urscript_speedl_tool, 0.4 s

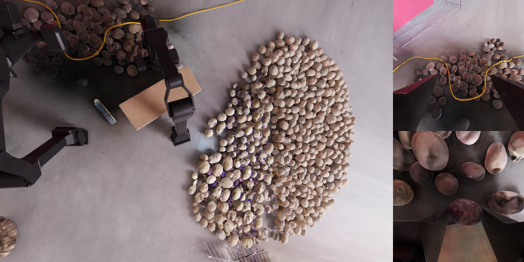R -1 804 270, 1 100 -4, 96 0 29, 41. L -345 582 287, 2 66 75, 100 0 -2, 86. Camera 861, 23 97 -5, 97 -23 0

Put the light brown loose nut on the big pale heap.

speedl(in_tool([0.011, 0.148, -0.191, 0.01, 0.10, 0.42]), a=5) # right
rq_move(175) # right
speedl(in_tool([0.000, 0.000, 0.000, 0.00, 0.00, 0.00]), a=5) # left
rq_move(0) # left
